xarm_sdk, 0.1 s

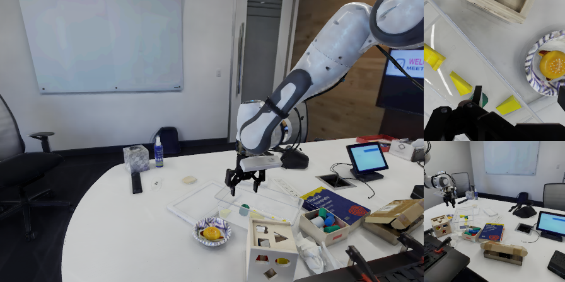R 531 269 196, 0 0 -100, -1 100 0, 87. Camera -157 618 681, 89 -28 -35, -29 -96 3
arm.set_servo_cartesian([530.7, 269.3, 195.5, -180.0, 0.0, -179.5])
arm.set_gripper_position(841)

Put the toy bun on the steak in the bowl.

arm.set_servo_cartesian([530.3, 271.3, 194.3, -180.1, -0.1, -179.5])
arm.set_gripper_position(850)
